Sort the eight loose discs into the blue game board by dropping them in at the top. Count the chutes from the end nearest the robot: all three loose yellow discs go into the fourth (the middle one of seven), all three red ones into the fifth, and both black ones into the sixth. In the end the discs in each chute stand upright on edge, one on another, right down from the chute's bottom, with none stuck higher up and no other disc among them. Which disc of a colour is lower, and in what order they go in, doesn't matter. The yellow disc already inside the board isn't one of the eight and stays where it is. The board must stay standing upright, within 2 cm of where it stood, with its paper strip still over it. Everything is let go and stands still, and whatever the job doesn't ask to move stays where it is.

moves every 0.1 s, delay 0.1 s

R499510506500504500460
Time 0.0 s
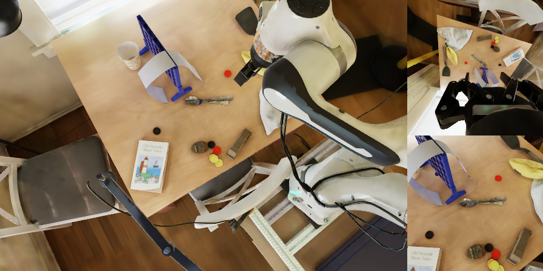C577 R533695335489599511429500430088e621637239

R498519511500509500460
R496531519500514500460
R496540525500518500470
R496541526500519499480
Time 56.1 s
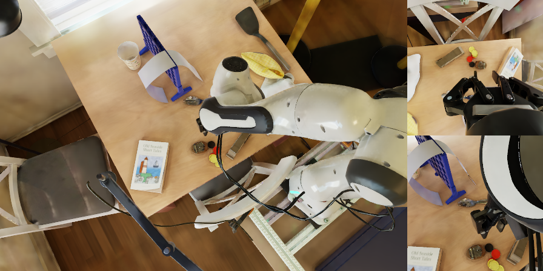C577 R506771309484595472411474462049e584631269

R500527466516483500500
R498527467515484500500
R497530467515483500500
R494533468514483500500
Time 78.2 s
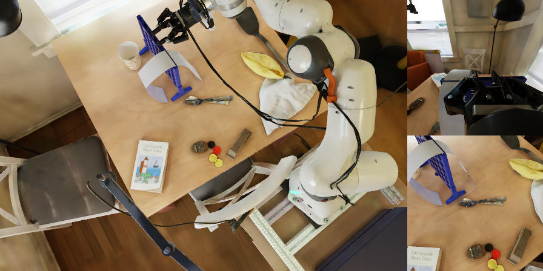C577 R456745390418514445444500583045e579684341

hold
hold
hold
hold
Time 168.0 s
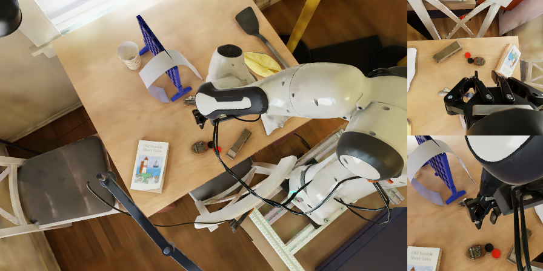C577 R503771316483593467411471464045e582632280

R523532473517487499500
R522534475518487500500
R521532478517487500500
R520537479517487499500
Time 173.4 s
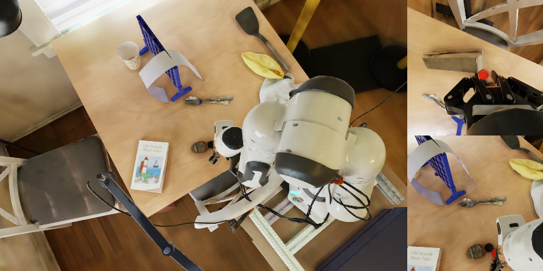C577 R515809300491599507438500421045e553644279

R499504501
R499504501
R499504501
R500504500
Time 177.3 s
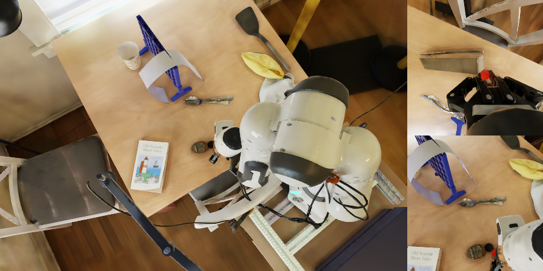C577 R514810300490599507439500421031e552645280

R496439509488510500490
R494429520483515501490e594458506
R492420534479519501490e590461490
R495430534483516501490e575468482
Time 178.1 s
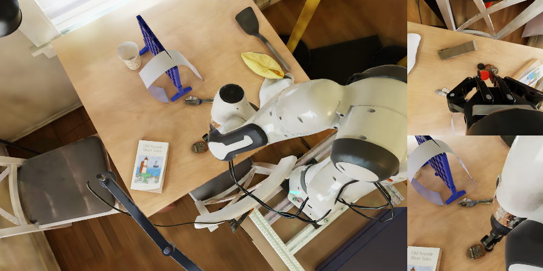C577 R510785310490598483422481440031e578633281

R477445537478517502490
R476449539477517502490
R475452541477518501490
R472454543476519501490
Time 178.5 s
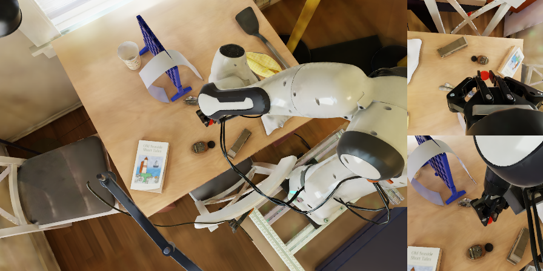C577 R504769321483593466415469458031e582632281

R470457545476520500490
R469458546475520500490e494517551
R468459547475519500490e494520555
R467459548474519501490
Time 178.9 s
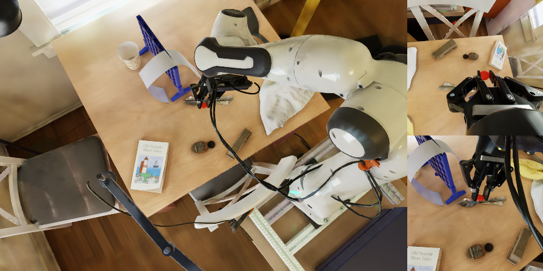C577 R498757332475584451409462481031e581635290

R465458550474520501490
R464459551474519501490
R465462548476518500490
R467465545477516500490
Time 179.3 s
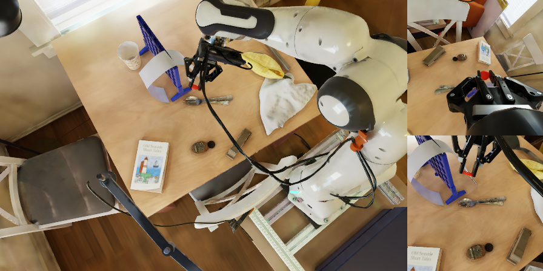C577 R490747346463571440409460508031e580640304

R473470538481513500490
R475472538481513500490
R475472539481513500490
R478473537483512500490
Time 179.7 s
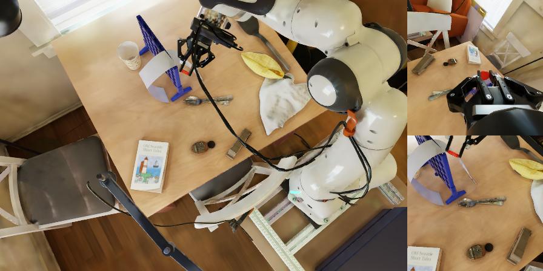C577 R482740356454560434412462527031e579648314

R477474539482512500490
R476474541481512500490
R478476538483511500490
R477479541482512500490
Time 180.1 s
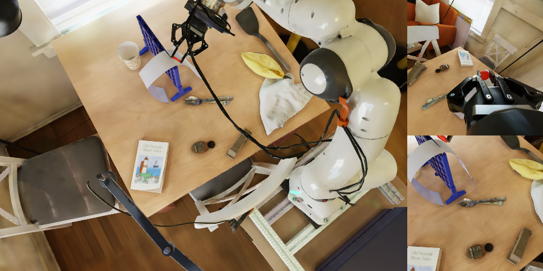C577 R476735366445549433417466544031e578655322

R475481543481512500490
R477482539483511500490
R475486541482511501490
R473489542481512501490
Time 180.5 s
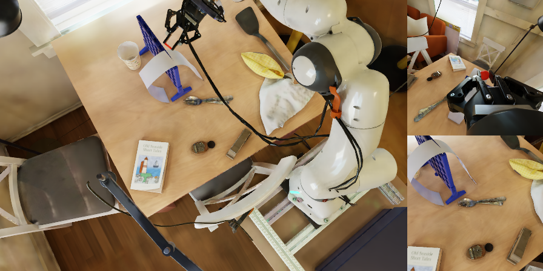C577 R469732377436539434423473558031e576664329

R474490538483510501490
R472497536483510501490
R471502533483510501490
R472504531484510500490
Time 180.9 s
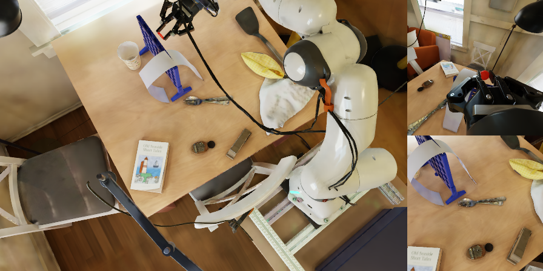C577 R462733387428529437431482570031e574674335

R478501524488507500490
R481502521490507500490
R484502518491506500490
R485502516492506500490
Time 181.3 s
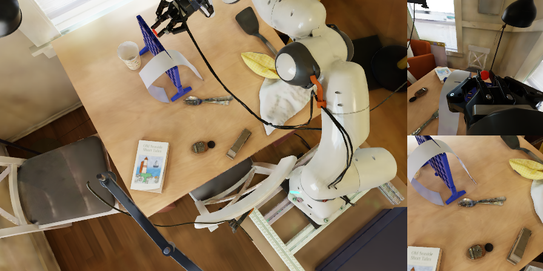C577 R457737392423521439437490577031e572683339

R487501514492506500490
R488500513493505500490
R489498512494505500490
R490498512495504500490
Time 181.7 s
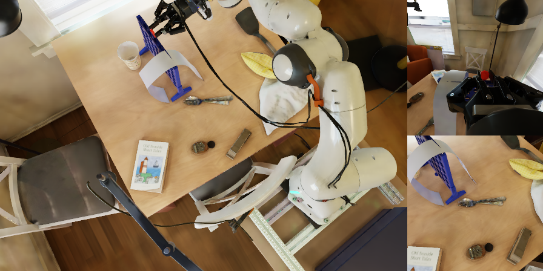C577 R454741394421517442440495580031e571688340

R490497511495504500490
R490497511495504500490
R491496509495503500490
R493494508496503499490
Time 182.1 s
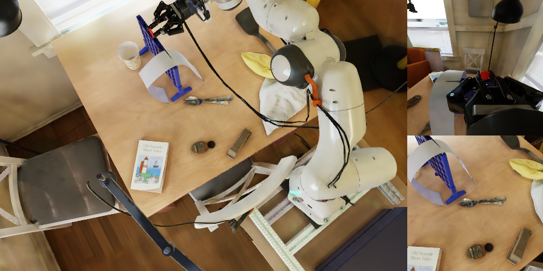C577 R453743395419515443442497582031e570690341

R494492508497502499490
R495490507
R496489507
R496490506
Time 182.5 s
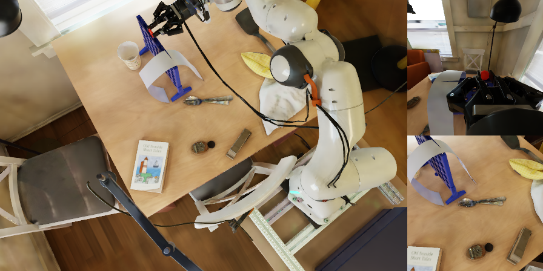C577 R452743396418515444443499582031e570691341

R497492505
R498495503
R499498502
hold
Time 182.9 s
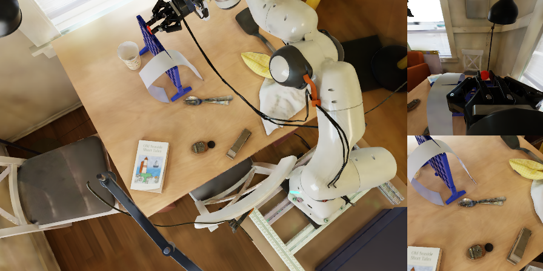C577 R451741397418514445444500583031e570691341

hold
hold
hold
hold
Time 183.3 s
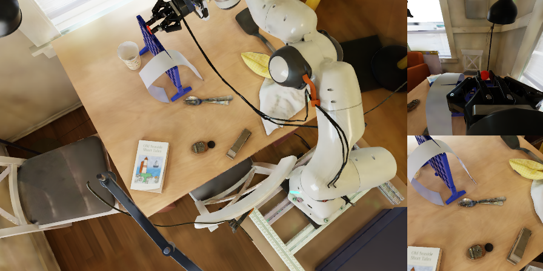C577 R451741398418514445445500583031e569692341

R501499498
R501499498
R502501498
R503503497
R503505498
R503507498
R503509498
R503510498
R503510498
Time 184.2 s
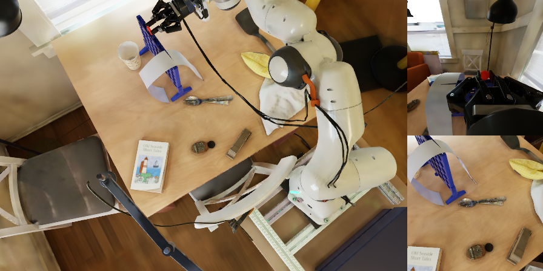C577 R451742398418514445444501583031e569692341

R503510498
R503507499
R503505499
R503504499
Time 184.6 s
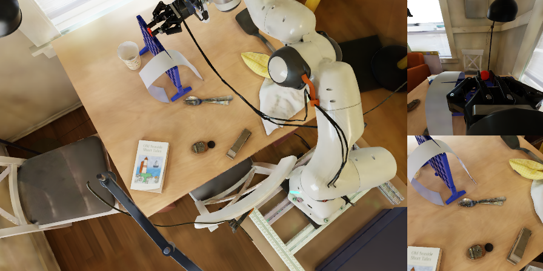C577 R451744397418514445444502583031e569693341

R502503499
R502503499
R502503499
R502502499
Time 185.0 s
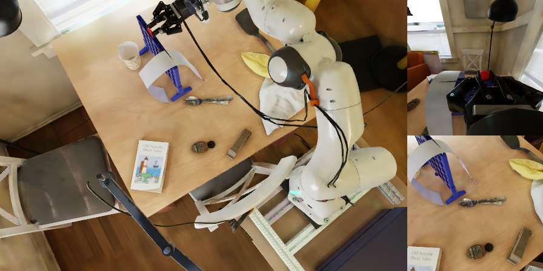C577 R451744397418514445444501583031e569693341

R501502498
R501501498
R501501498
R501501498
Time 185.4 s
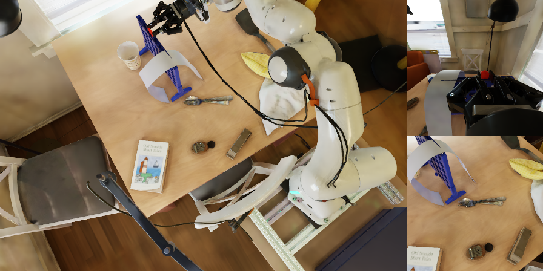C577 R452745398418514445444500583031e569693341

R501501498500500500514
R501500499500500500514
R501500499500500500514
R501499500500500500507
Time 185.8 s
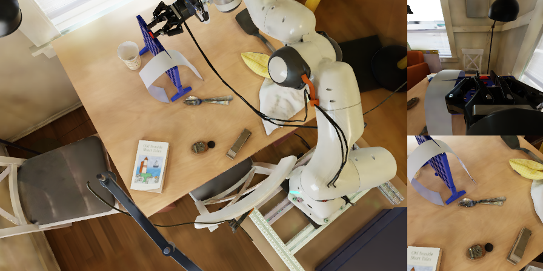C577 R452745397418514445444500583041e569693341

hold
hold
hold
hold
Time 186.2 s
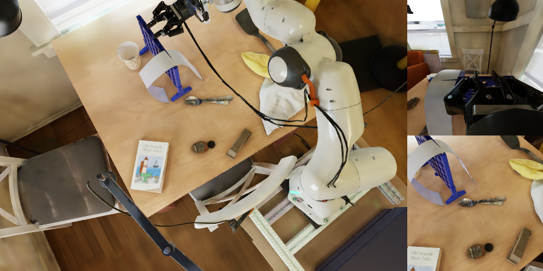C577 R452745397418514445444500583045e570693341

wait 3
R505491497503497501500
R508484495507494502500
R516474488512489502500
R523468482516485502500
R528469476519483502500
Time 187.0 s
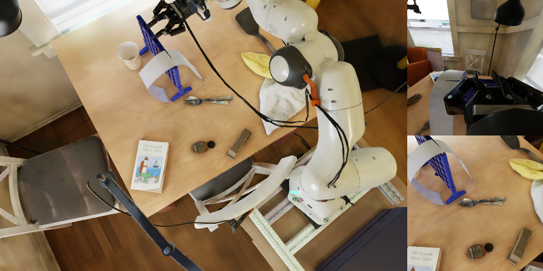C577 R454741395421515440439493579045e570691341

R530473472520482503500
R523484477515487502500
R524492472514487501500
R527498467515486502500
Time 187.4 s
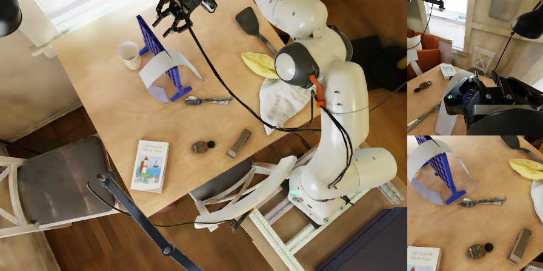C577 R462731388431523432428478566045e572683339

R523501471512488501500
R525502468514487501500
R527504464516486502500
R523504470513488501500
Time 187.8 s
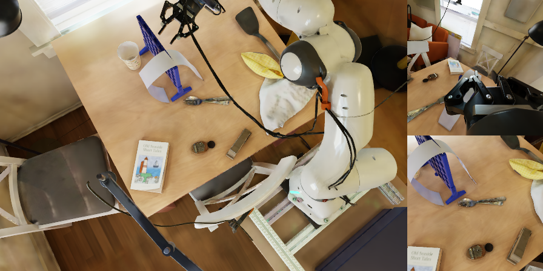C577 R468731380439530427421468552045e574676336

R524506466514488502500
R526509463516486502500
R522509470513489502500
R522512468515488502500
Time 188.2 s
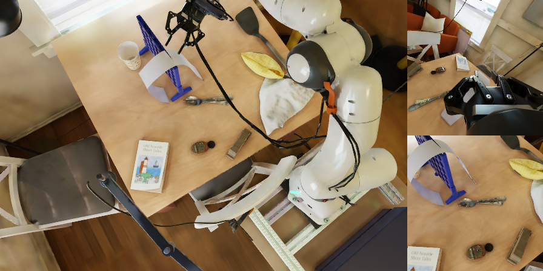C577 R474732371448538423416459536045e575667332

R523515467517487502500
R518514473515490502500
R518516470516489502500
R518518468518487503500
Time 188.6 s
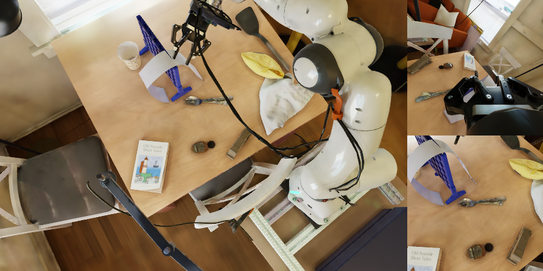C577 R480735362457546422414453521045e577660326

R514516473516489502500
R514519470517488502500
R515521468519486503500
R512518474516488502500
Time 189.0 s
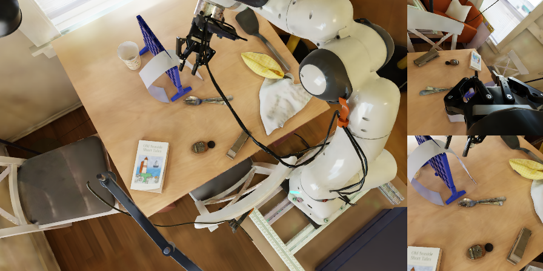C577 R486740353464555424414449504045e577653320

R513520472517487503500
R514522470519486504500
R511519477516489503500
R513521473518487503500
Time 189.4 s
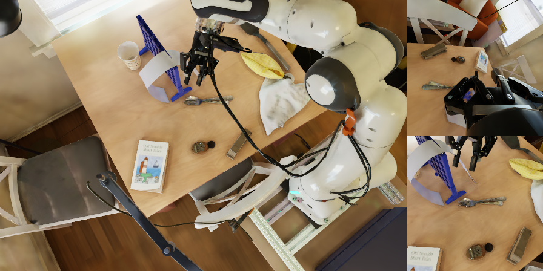C577 R490746345472563428416447486045e578647313

R514523472519485503500
R511519478517488503500
R511522475518487503500
R513524474519485504500
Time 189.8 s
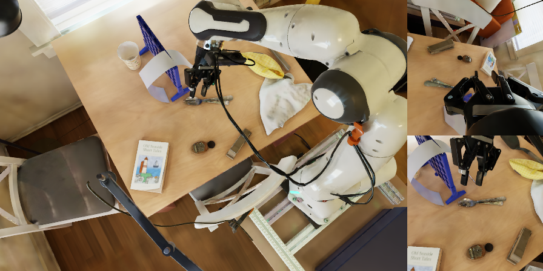C577 R494753337478572434421447469045e579642306

R510520480516487503500
R511522477517486504500
R511525477519485504500
R508520482517487504500
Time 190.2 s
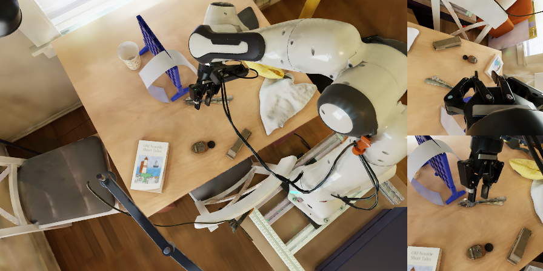C577 R498760330483579441427450453045e579638299

R509523479518486504500
R509525479519484504500
R507520484517486504500
R507523482518485504500
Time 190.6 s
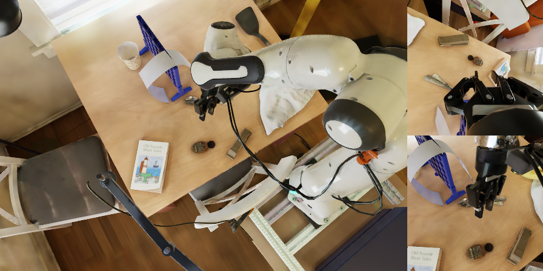C577 R502768323488586451436455438045e580636293

R507526481519484505500
R504520486516486504500
R505524484517485504500
R504526484519483505500
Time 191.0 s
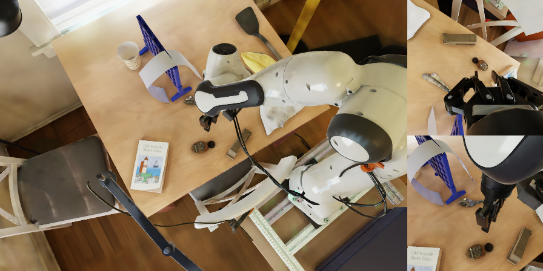C577 R506776317490592462445463425045e579634288

R501521488516486504500
R501525485517485504500
R500528486518483505500
R497522490515486505500
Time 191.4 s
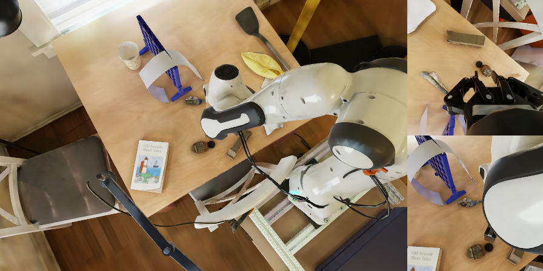C577 R509785312493596475456474414045e578634286

R495526488514485505500
R492527490513486506500
R489529490512487506500
R488522491508491505500
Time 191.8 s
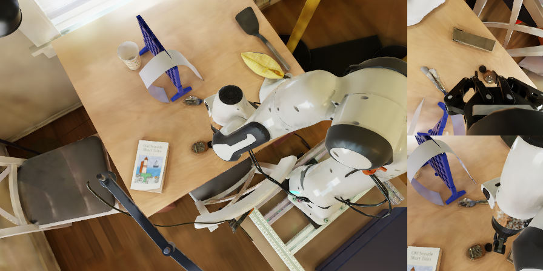C577 R513792309493599488470487405045e576635286

R486520493507493504500
R484517496506494504500
R483516497506494504500
R483515496505494504500
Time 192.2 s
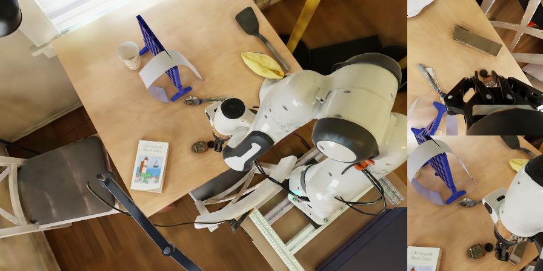C577 R514798308492600495478493403045e571637289

R483514496505495504500
R484513496505496504500
R484512496504496504500
R485512496504495504500
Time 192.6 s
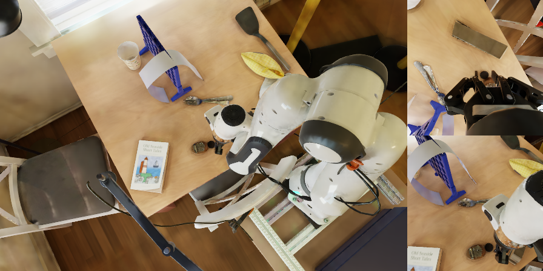C577 R514802308491600499482497402045e566639289

R485510496503496504500
R485507497503497504500
R485505497502498503500
R485503498501498503500
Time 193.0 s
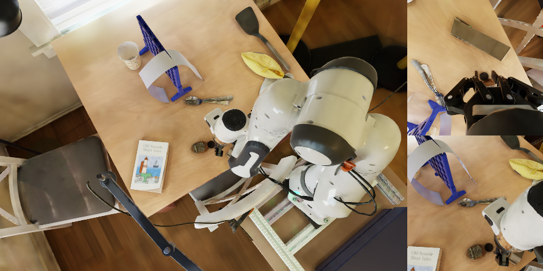C577 R514804307490600501485500401045e562641289

R485502498501499503500
R485501498501499503500
R487502498
R489502499
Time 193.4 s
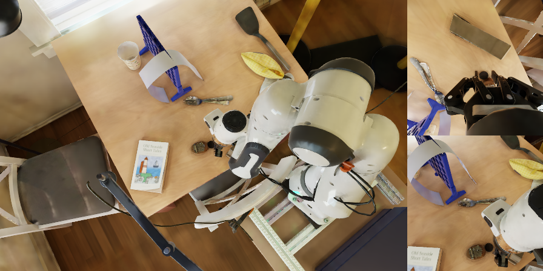C577 R512804307489599502486500401045e561641288

R492502501
R496502502
R498501502
hold
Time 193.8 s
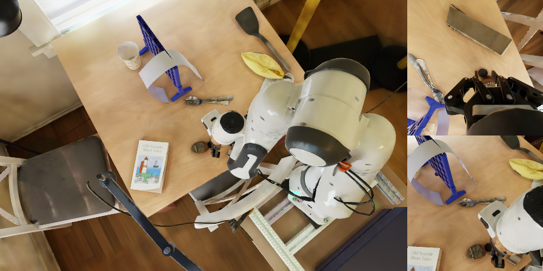C577 R510805307488599502486500401045e560642289

hold
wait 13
R499501500500495500500
R497502501500490500500
R497502501500491500500
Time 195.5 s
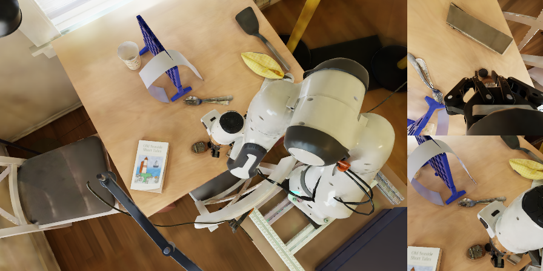C577 R509805306488599502488500401045e559643289

R497506503499493500500
R498509504499496500500
R498512504499497500500
R498511503
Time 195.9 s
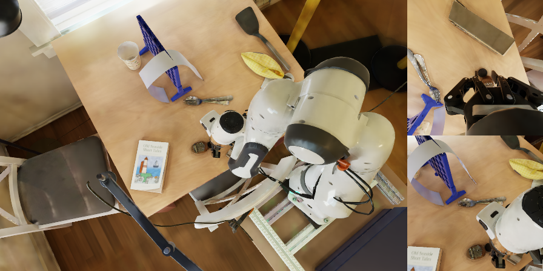C577 R509805306488599501493500400045e560643290

R497510503
R496508503
R496507503
R496506503
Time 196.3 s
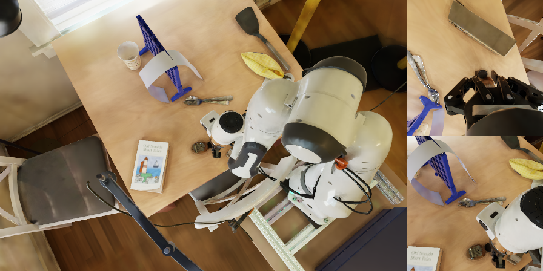C577 R510806306488599501493500400045e559643290

R496506503
R496506503
R497505502
R498503501
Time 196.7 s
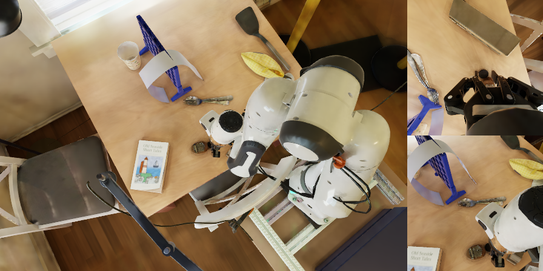C577 R509807307488599501494500400045e558644291

hold
hold
R501498499
R501498500
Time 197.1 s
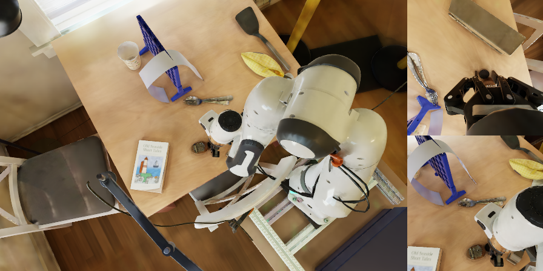C577 R508808307487599500495500400045e557645293

R501498500
R501498500
R501498500
R501498500
R501498500
R501498500
R501498500
R501498500
R501498500
R501498500
R502499499
R502499499
R502500499
R502500499
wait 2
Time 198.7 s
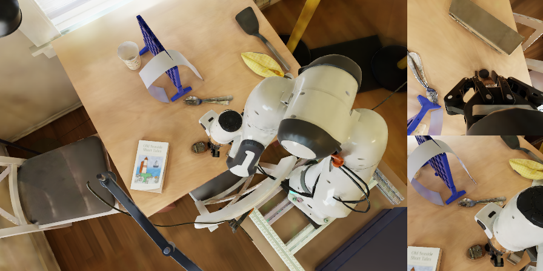C577 R509808307487599500495500400045e557645292

hold
R500502500
R500504500
R500505500
R500506500
R500507500
R500508500
R500508500
R499509500
R499510500
R498511500
R498512499
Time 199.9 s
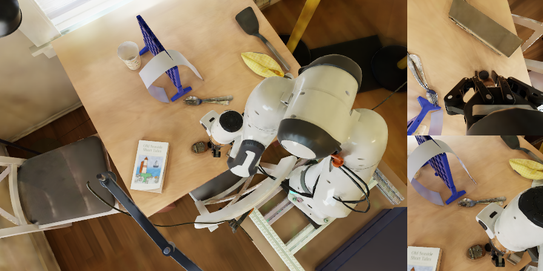C577 R510808307488599500495500400045e557645292

R498512500
R497512500
R497512500
R497512501
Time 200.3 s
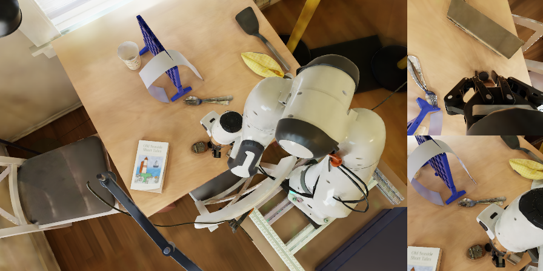C577 R510809307488599500494499400045e556646293

R496512501
R496512501
R495512501
R495512502
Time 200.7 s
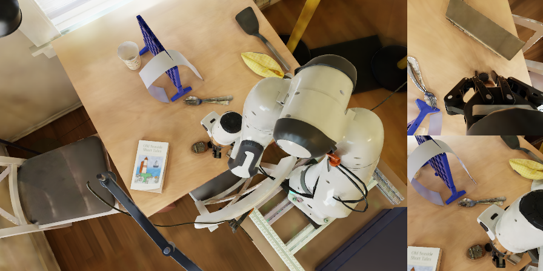C577 R510810306488599500494499400045e556646293

R500500500
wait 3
R497500501
R494502502
R493503503
R493505503
R493507502
R493508502
R493510502
R493512502
R493513503
R493515503
